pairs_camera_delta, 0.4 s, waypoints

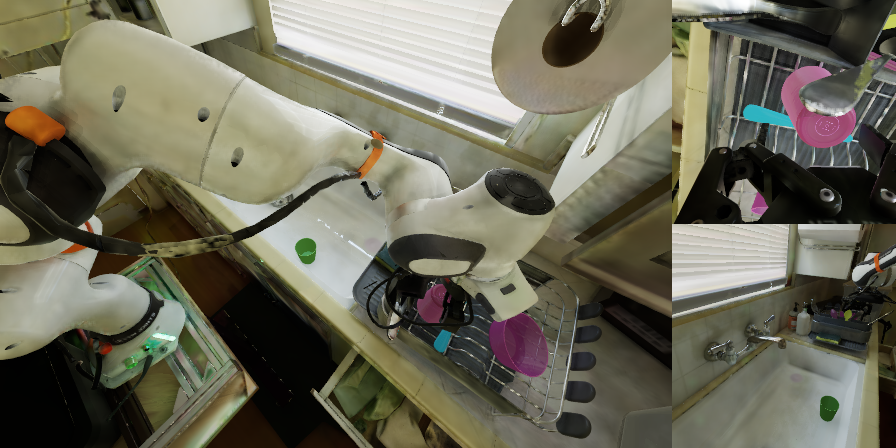R 240 168 527, 13 60 79, 38 -77 52, 88. Camera 837, 0 -59 -81

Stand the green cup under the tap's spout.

position x=-23 y=-70 z=-54 rotation rx=+5.5 ry=+1.8 rz=-4.1
